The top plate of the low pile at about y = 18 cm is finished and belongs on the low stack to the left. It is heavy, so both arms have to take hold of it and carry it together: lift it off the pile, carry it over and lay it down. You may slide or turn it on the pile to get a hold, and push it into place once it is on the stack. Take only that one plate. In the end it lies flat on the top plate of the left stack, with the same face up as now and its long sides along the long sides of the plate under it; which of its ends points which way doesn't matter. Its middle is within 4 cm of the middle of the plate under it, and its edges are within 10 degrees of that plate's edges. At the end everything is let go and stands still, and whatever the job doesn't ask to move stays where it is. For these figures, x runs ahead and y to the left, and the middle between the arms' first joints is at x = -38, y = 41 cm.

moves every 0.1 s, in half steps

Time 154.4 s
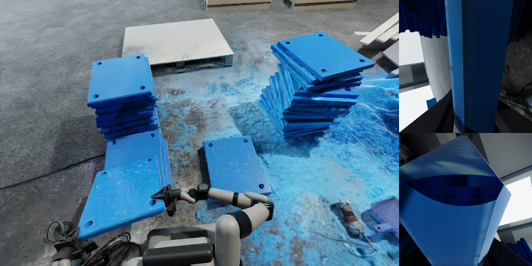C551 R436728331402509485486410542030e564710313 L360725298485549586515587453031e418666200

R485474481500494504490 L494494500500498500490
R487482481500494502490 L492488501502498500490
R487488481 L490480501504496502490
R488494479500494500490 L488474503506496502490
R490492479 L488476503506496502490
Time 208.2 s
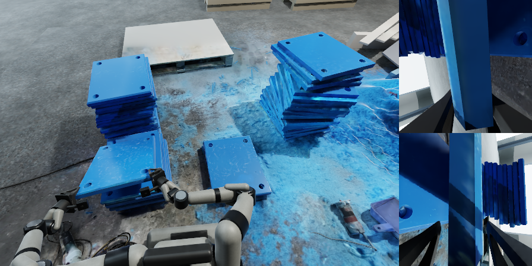C551 R429725364433538564489410543060e545705326 L342726345507550586502586450032e384657254

R478490500507526488500
R480496503505520490500
R486496503502512494500
R490498501502506496500
R494498500
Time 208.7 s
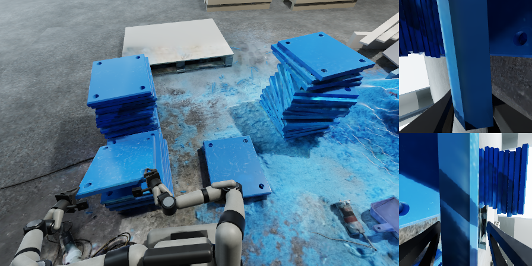C551 R426724365445541573489410542060e532704330 L342726345507550586502586450032e384657254

hold
R500498500500500500460
R500498502500500500460
R500498502500500500460
R500498500502500500470
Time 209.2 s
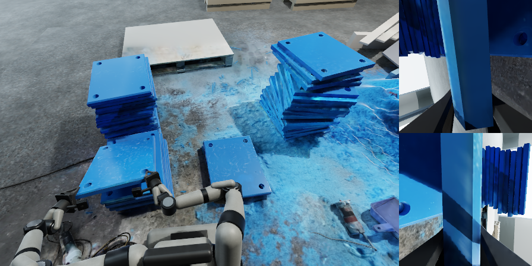C551 R426725365445541573489410543030e532704330 L342726345507550586502586450032e384657254

R500498500502500500470
R500496502502502500470
hold
hold
hold
